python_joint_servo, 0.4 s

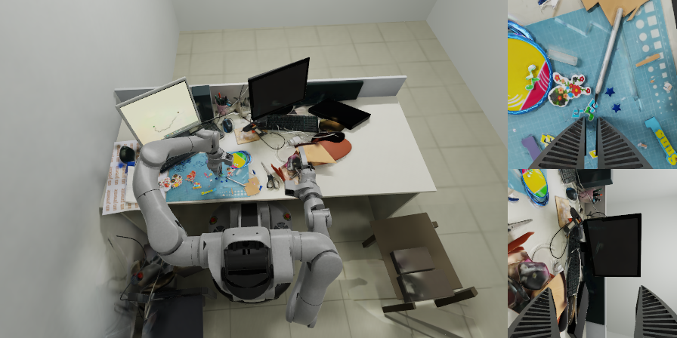R joints -126 13 10 -168 -82 16 56, 439 -240 286, 94 2 -33, 33 2 94, 119. L joints -16 29 130 -86 -34 29 -52, 533 159 17, 0 0 -100, -97 26 0, 15. Camera -189 -26 1308, 50 -1 -87, -4 -100 -2
right.servo_j([-2.201, 0.225, 0.182, -2.939, -1.433, 0.277, 0.973])
right.gripper.move(0.119)
left.servo_j([-0.286, 0.499, 2.260, -1.508, -0.596, 0.500, -0.903])
left.gripper.move(0.015)

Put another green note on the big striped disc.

left.servo_j([-0.278, 0.494, 2.260, -1.498, -0.596, 0.496, -0.899])
left.gripper.move(0.011)
